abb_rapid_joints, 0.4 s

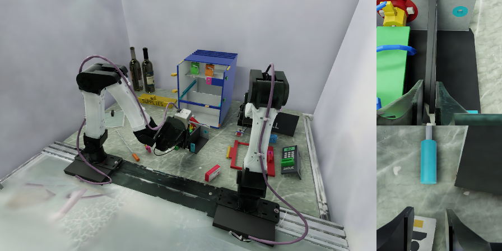R joints 10 107 46 30 2 4, 453 -235 41, 85 10 -52, 9 -100 -4, 24. L joints -78 104 36 37 -61 -27, 218 -15 67, 95 -20 -25, -20 -98 1, 8. Camera -447 -266 627, 77 29 -58, 35 -94 0
T_ROB_R: MoveAbsJ [9.6,107.5,46.1,29.8,2.3,3.7], vmax, fine, tool0;
T_ROB_R: g_MoveTo 23.5;
T_ROB_L: MoveAbsJ [-77.7,104.1,36.2,37.5,-61.3,-27.4], vmax, fine, tool0;
T_ROB_L: g_MoveTo 8.1;

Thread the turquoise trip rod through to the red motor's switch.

T_ROB_R: MoveAbsJ [9.7,108.1,46.4,30.5,2.2,2.9], vmax, fine, tool0;
T_ROB_R: g_MoveTo 23.3;
T_ROB_L: MoveAbsJ [-77.5,103.8,35.9,36.5,-60.6,-27.6], vmax, fine, tool0;
T_ROB_L: g_MoveTo 0.0;
